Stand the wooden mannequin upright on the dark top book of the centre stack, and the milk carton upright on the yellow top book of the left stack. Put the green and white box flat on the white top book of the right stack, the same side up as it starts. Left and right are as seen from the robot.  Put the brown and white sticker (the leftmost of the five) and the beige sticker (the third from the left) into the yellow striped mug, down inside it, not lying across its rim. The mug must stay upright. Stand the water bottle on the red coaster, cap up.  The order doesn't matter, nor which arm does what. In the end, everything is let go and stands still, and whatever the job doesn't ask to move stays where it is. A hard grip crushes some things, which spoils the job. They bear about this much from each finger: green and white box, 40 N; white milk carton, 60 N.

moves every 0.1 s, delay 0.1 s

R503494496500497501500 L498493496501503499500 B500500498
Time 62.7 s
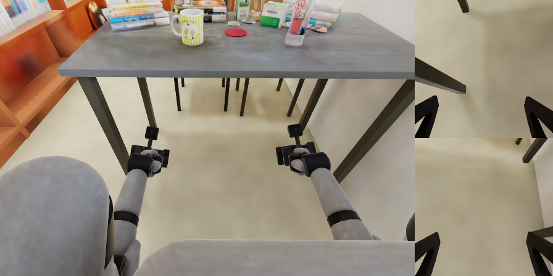C546 R584653383511565575598479504089e577600264 L446657381489568572598518498089e454601263

R504487492501494502500 L494486492501506498500
R511477484501489503500 L490476485501512496500
R514472478501485504500 L484469479501515496500
R519464472501482505500 L479460474502518496500
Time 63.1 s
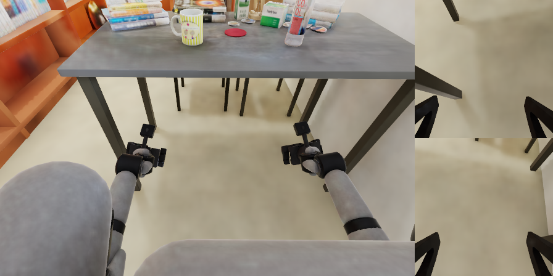C546 R585645379499563577597483515089e583599258 L445648377502566575598514486089e448600257

R519460468501479506500 L481457470502521494500
R519459466501478506500 L481455468502523494500
R517459466501478506500 L483455468502523494500
R515460466501478506500 L485455469502523494500
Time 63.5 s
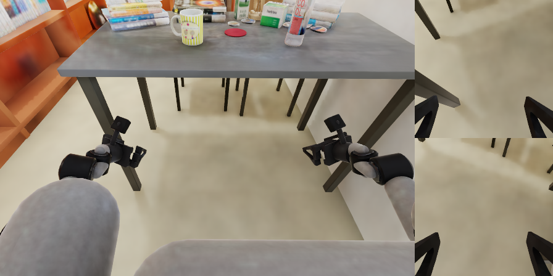C546 R594626367470559575590492542089e599592244 L436629366530561574591506458089e432593244

R514460467501478506500 L486456470502522494500
R512467471501481506500 L488462473502520495500
R512472475501484506500 L489467476502517495500
R512480480500488505500 L490476481501513496500
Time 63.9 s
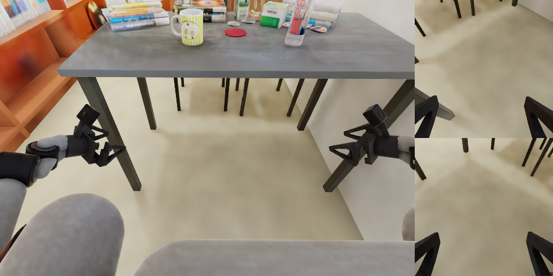C546 R600607353442552562572498569089e607584236 L430609354558553562572501431089e424585237

R510483485500490503500 L491480485501510497500
R505489490500493502500 L495485490500507497500
R505493494500497502500 L495490494500504498500
R502499497 L498495497
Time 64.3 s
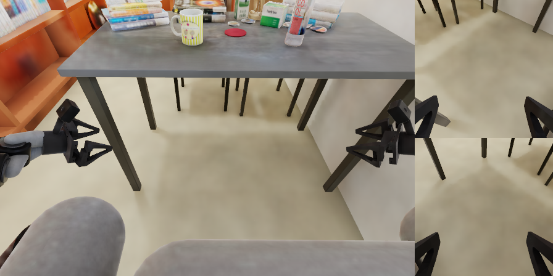C546 R602601349434550556564500576089e609582235 L428603350566550556565499424089e422583235

R502501500 L498497499
R502501500
hold
hold
hold
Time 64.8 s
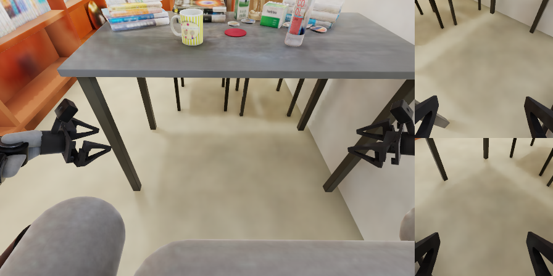C546 R603601348434550556564500576089e609582235 L428603349566550556564500424089e422583235

hold
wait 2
R500493500e500493500 L500493500e499492501
R500486500e500486500 L500486500e499485501
R501482501e499481500 L500483501e501481501
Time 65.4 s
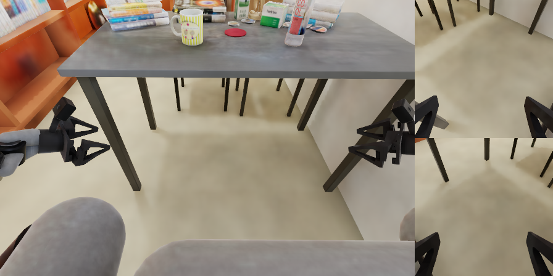C546 R603600348433549556564501577089e609581235 L427601349567549555564500423089e421582235

R500480501e498477500 L500480501e503478501
R500480500e498477500 L500479501e502477501
R500480500e498478500 L501481500e503478501
R501479500e497476500 L501480500e503476501
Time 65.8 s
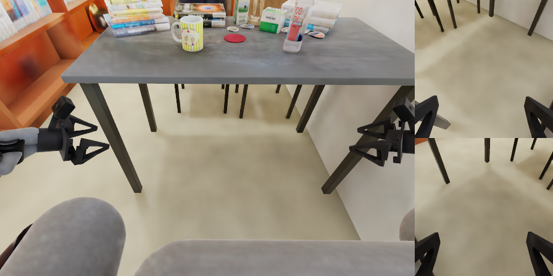C547 R601601345433549555564500577089e608582232 L426602346567550556564500423089e420583232

R501479500e498477500 L500479501e502476501
R501481500e497477500 L500481501e503477501
R500479500e497476500 L500479500e504476501
R500479501e497476500 L500479500e503476501
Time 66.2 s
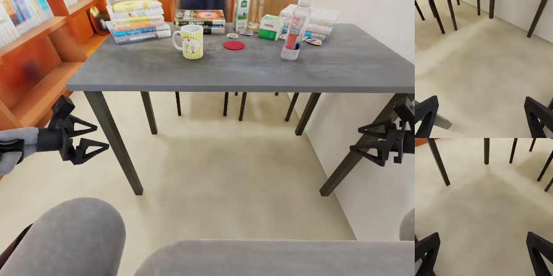C547 R604602346433549555564500577089e610583232 L428603346567550556564500423089e422584232

R500479501e499477501 L501479500e501477501
R500480501e498478500 L501481501e502478501
R501479500e497477500 L500480501e503477501
R501479501e498477500 L500479500e502477501
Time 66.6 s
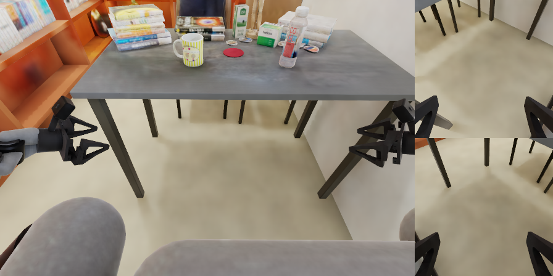C546 R603602349433549556565501576089e609583235 L428603351567550555563500423089e421584238

R500479501e498478500 L501481500e503478500
R500478500e497476500 L500480500e503476501
R501479500e498476500 L500479500e502476501
R500480500e497477500 L501481500e503477501
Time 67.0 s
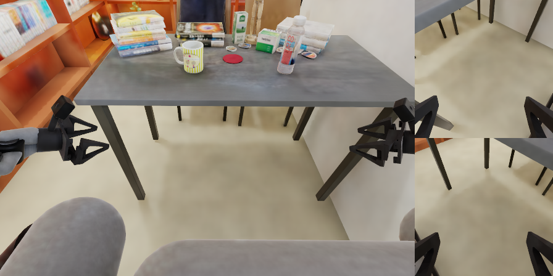C546 R601601345433549556564500576089e607582231 L425602347567549555563500423089e418583233

R500480500e497476500 L501480500e503476501
R500480500e497476500 L501479501e503476501
R500481500e497477500 L501481501e504477501
R500479501e496476500 L500479501e504476501
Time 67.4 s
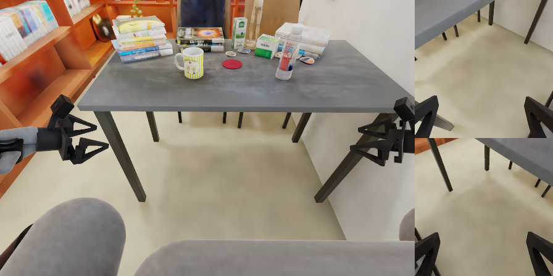C546 R604602350433549556564501577089e610583236 L428603351567550555564500423089e421584238

R500479501e497476501 L501479500e503476501
R500478501e498477500 L501479500e502477501
R500479500e498477500 L501481500e503478501
R500478500e497476500 L501480500e503476501
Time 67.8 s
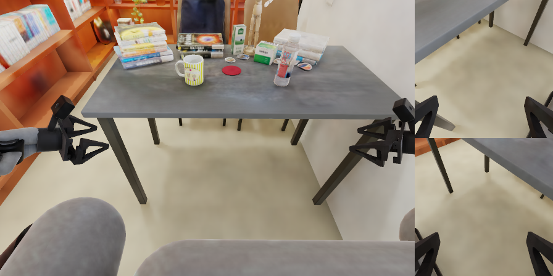C546 R603603350433549555564501577089e610585236 L428604351567550556564500423089e422585237

R501479500e498477500 L501479500e502476501
R501480500e497477500 L501481500e503477501
R500479501e497476500 L501480501e503476501
R500480501e497476500 L500479501e502476501
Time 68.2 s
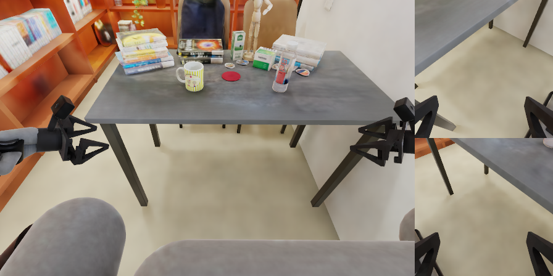C546 R601602351432549555563500578089e609584238 L425603350566550556565500424089e420584236

R500481500e497477500 L501481501e504477501
R500479500e496476500 L500479501e504476501
R500479500e497476500 L501478500e503476501
R500479501e498477500 L501479500e502477500
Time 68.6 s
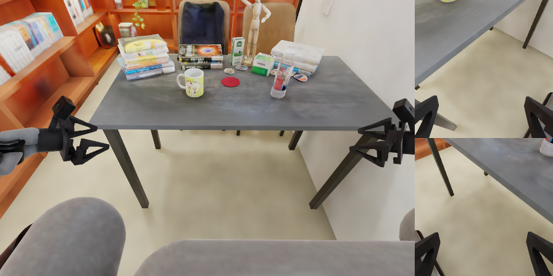C546 R607601348433550555564501577089e614582234 L431602348566550556565500424089e425583234

R500479501e498477501 L501481500e503478501
R500478501e497476500 L501480500e503476501
R500479501e498477500 L501479500e502476501
R500480500e497477500 L501481500e503477501
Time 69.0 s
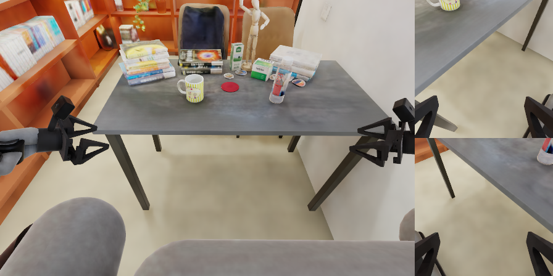C547 R609606345433549556564501577089e615587232 L433607347567549555564500423089e426588233

R501479500e497476500 L501480500e504476501
R500479500e497476500 L500479501e503476501
R500479501e499477500 L501479501e501477501
R500479501e498478501 L501480500e502478501
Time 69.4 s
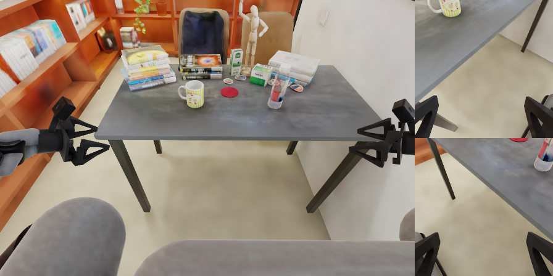C546 R605603349433549556564501577089e611584236 L430604351567550555564499423089e423585237

R500479500e497477500 L500479500e503477501
R500479501e498477500 L500478501e502477501
R500480501e498477500 L501481501e503478501
R501479500e497476500 L501480500e503476501
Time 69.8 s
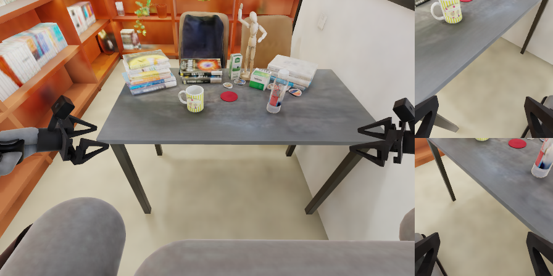C547 R604603348434549557565500576089e608585234 L428604352568550554563500422089e420586238

R500479500e498477500 L501479500e502476501
R500480500e497477500 L501481500e503477501
R500479500e497476500 L501480500e504476501
R500479500e497476500 L500479500e503476501
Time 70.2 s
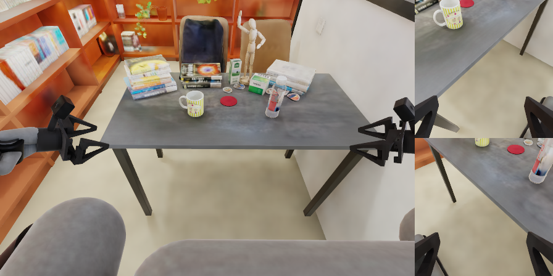C546 R602603348433549556564500577089e608585234 L425604349567550556564500423089e419586235

R500479501e499477500 L501478501e501477501
R500480501e498478501 L501480501e502478501
R500479500e497477500 L501479500e503477501
R500479500e498477500 L500478501e502477501
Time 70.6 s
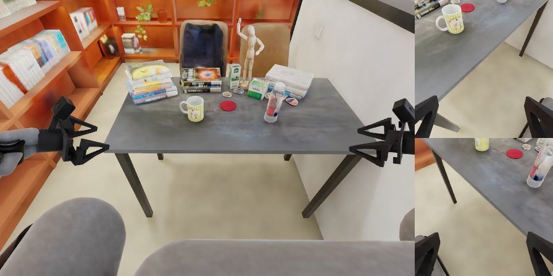C547 R600604346433549556565501576089e606586232 L424605348567550555564500423089e417586234

R500483501e498481500 L501485501e503482501
R500490500e497487500 L501491500e503487501
R501496500e497493500 L501497500e503493501
Re496496500 Le504495501
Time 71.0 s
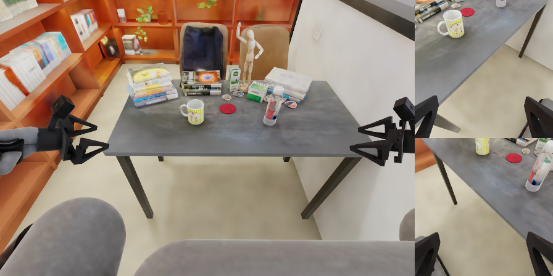C546 R603604346434549556565500576089e608586233 L427605350568550554563500422089e419587237

Re496496500 Le504496501
Re496496500 Le504496501
Le504496501
Le504496501
Le504496501
Le504496501
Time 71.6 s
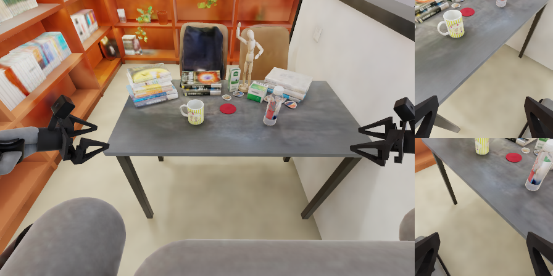C546 R603604346434550557565501576089e608586233 L427605350568550554563500422089e419587237

Le504496501
B505499500
B510499500
B515498500
B518498500
B519498500
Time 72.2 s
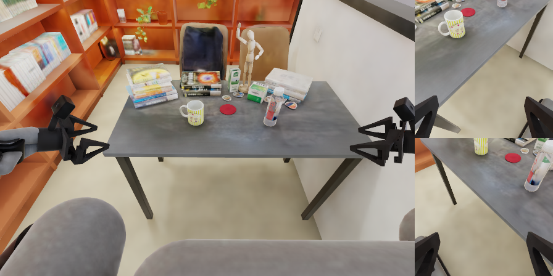C546 R603604347434550557565500576089e608586233 L427605351568550554563500422089e419587237

B519498500
B519498500
B519497500
B519497500
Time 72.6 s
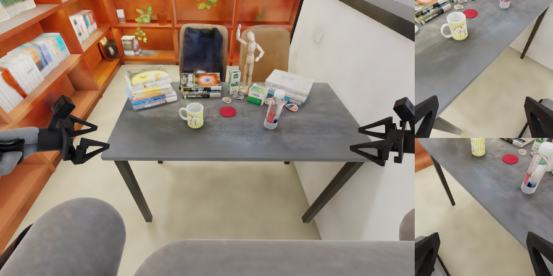C546 R605603351434550556565500576089e611584237 L430604353567550555564500423089e422585239

B519497500
B519498500
B519498500
B519498500
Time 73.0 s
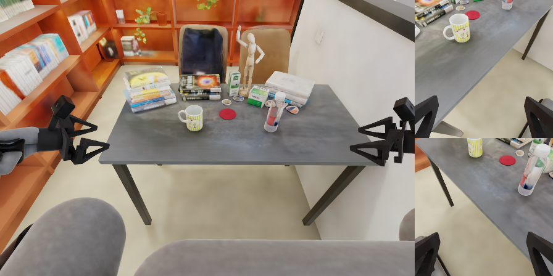C546 R603606352433550555564500577089e610587238 L427607352567550556564500423089e421588238

B519498500
B519497500
B519497500
B519497500
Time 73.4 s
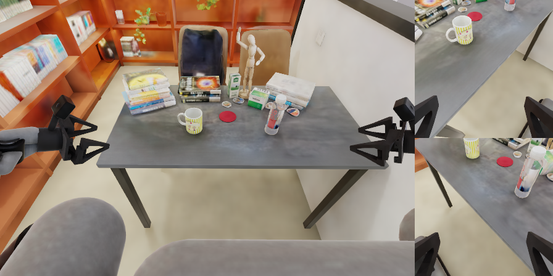C546 R604602348434550556564500576089e610584235 L428603350567550555564500423089e421584236

B519498500
B519498500
B519498500
B519497500
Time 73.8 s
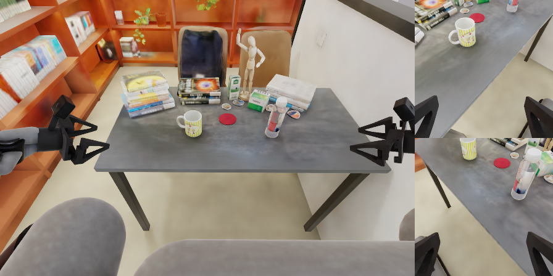C546 R603606349434550556565500576089e609587235 L427607351567550555564500423089e420588237

B519497500
B519497500
B519498500
B519498500
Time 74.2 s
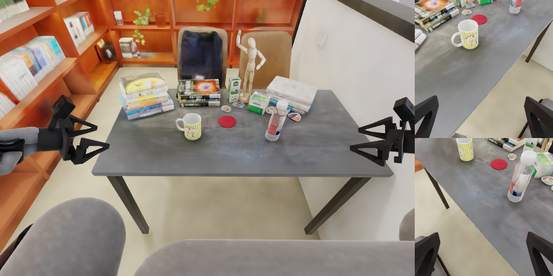C545 R603600353434550556565500576089e608582239 L427601355567550555564500423089e419583241

B519498500
B519498500
B519497500
B519497500
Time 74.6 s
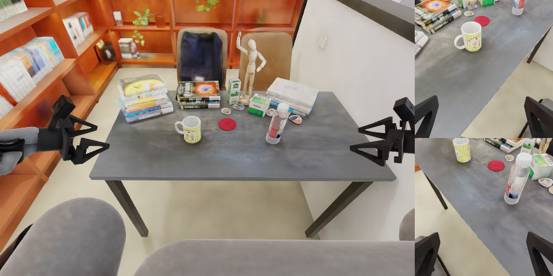C547 R603600346434550556565500576089e609582232 L428601348567550555564500423089e420583234

B519497500
B519498500
B519498500
B519498500
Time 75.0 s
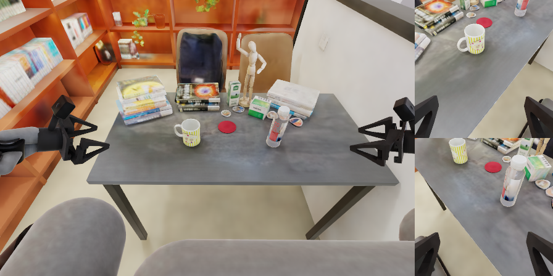C546 R603600350433550556564500576089e609582236 L427601352567550555564500423089e420583238

B519497500
B519497500
B519497500
B519498500
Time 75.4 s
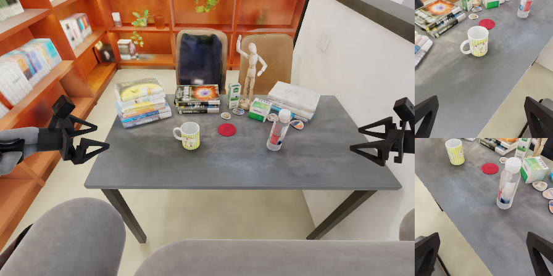C546 R602602350433550556564500577089e609584236 L427603351567550555564500423089e420585237

B519498500
B519498500
B519498500
B519497500
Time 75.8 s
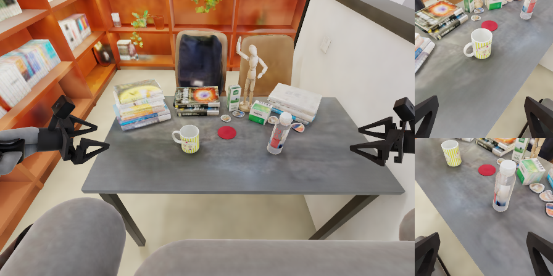C545 R599602351434550556565500576089e605583237 L423603353567550555564500423089e416584239

B519497500
B519497500
B519498500
B519498500
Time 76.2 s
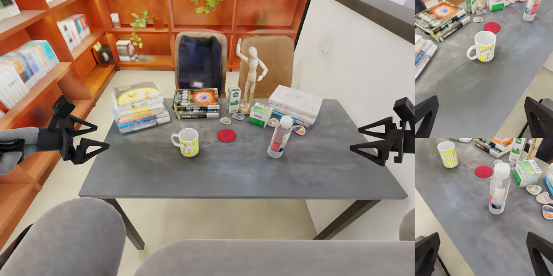C546 R604603350433550556564500577089e610585236 L428604352567550556564500423089e421585238

B519498500
B519498500
B519497500
B519497500
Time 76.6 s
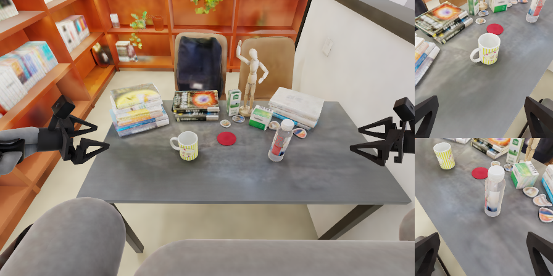C546 R603602349434550556565500576089e609583235 L427603351567550555564500423089e420584237

B519497500
B519498500
B519498500
B519498500
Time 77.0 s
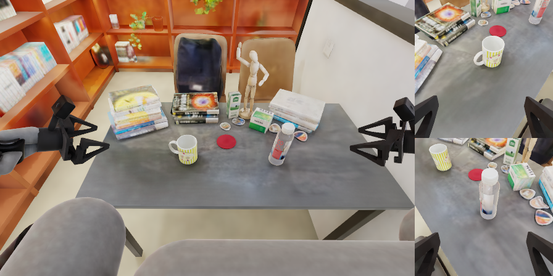C546 R605602350434550556565500576089e610583236 L429603352567550555563500423089e421584238

B519497500
B520497500
B519497500
B519498500
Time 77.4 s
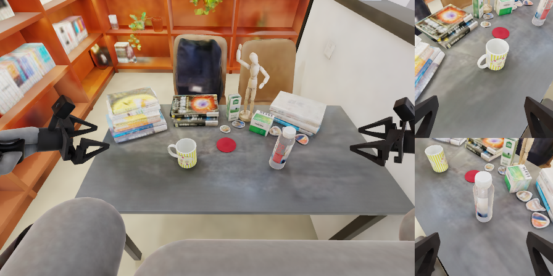C546 R602601350433550556564500577089e608583236 L426602351567550556564500423089e419584237

B519498500
B519498500
B519498500
B519497500
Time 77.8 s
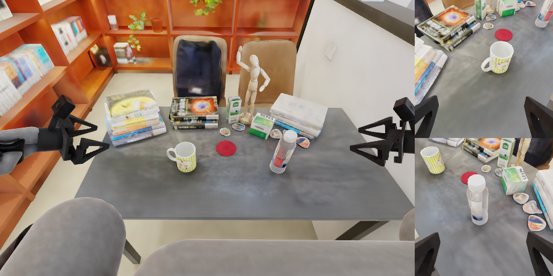C546 R604603349434550556565500576089e611585235 L429604350567550555564500423089e421586236

B519497500
B519497500
B519498500
B519498500
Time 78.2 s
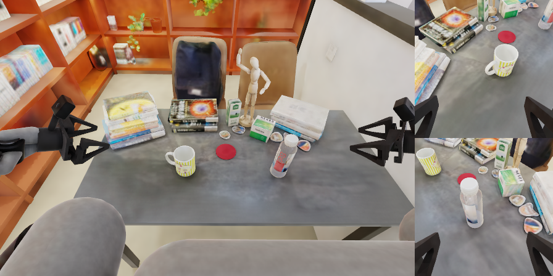C546 R602602348434550556565500576089e608584235 L427603351567550555563500423089e419585237

B519498500
B519497500
B519497500
B519497500
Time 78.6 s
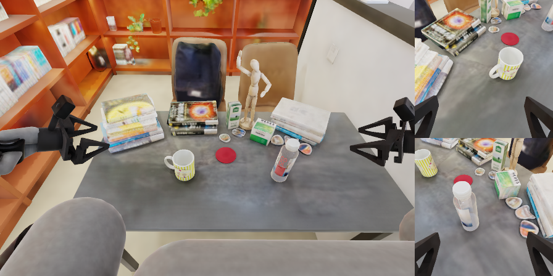C547 R604604349433550556564500577089e611586235 L428605350567550556564500423089e422587236

B519498500
B520498500
B519498500
B519498500
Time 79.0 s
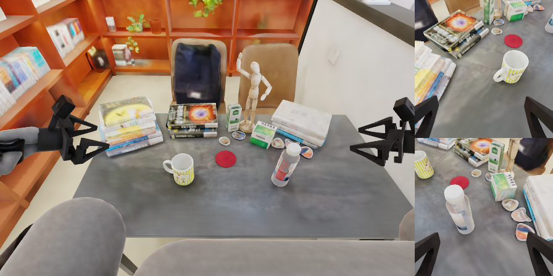C546 R605606351433550556564500576089e611587237 L429607352567550555564500423089e422588238

B519497500
B519497500
B519497500
B519498500
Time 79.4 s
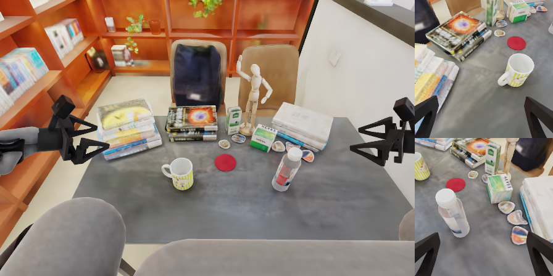C547 R601601350433550555564500577089e608583236 L426602350566550556565500424089e419584236

B519498500
B519498500
B519497500
B519497500
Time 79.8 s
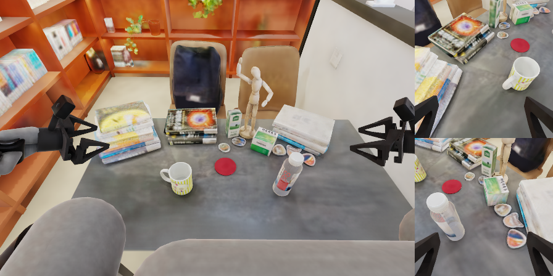C546 R602603350434550556565500576089e608584236 L426604352567550555564500423089e419585238

B519497500
B519498500
B519498500
B519498500
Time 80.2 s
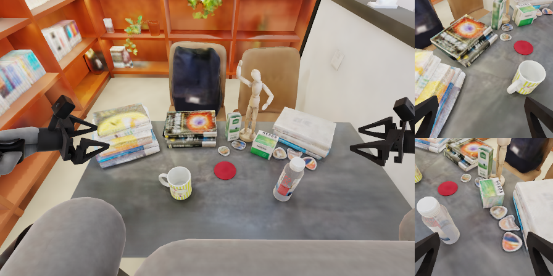C546 R603602351433550555564500577089e610584238 L427604352566550556564500424089e421585238

B519498500
B519497500
B519497500
B519497500
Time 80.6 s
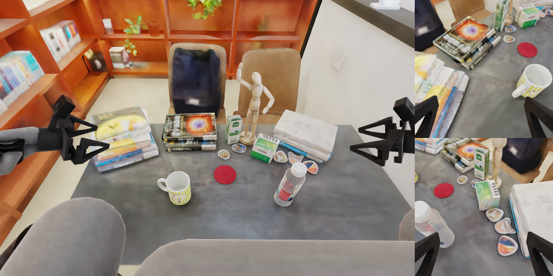C547 R603605348433550556564500576089e609587234 L427606350567550555564500423089e420588236

B520498500
B520498500
B519498500
B519497500
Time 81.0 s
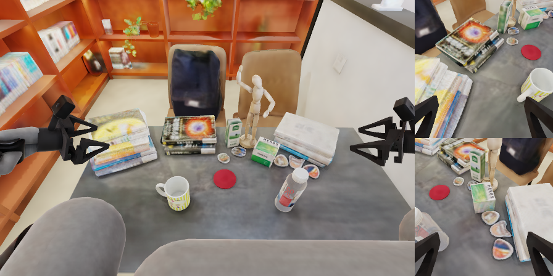C546 R606601352432550554563500578089e615583238 L431603350566550557565500424089e426584236

B519497500
B519497500
B519498500
B519498500
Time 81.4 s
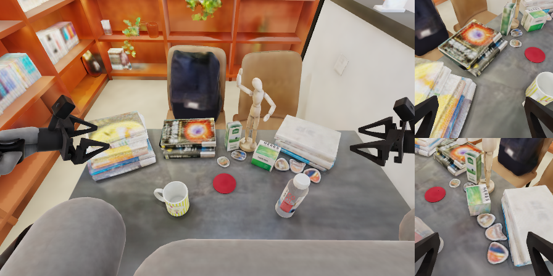C546 R602605350433550556564500577089e609586236 L426606351567550556564500423089e420587237

B519498500
B519497500
B519497500
B519497500
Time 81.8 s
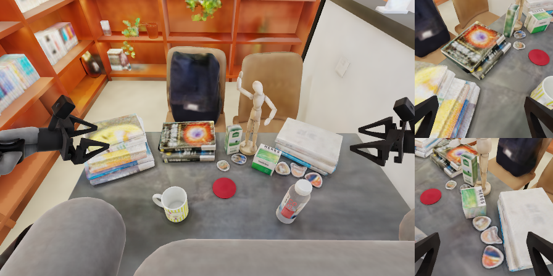C545 R605603353433550555563500577089e612584239 L429604352566550556565500424089e423585238

B519498500
B519498500
B519498500
B519498500
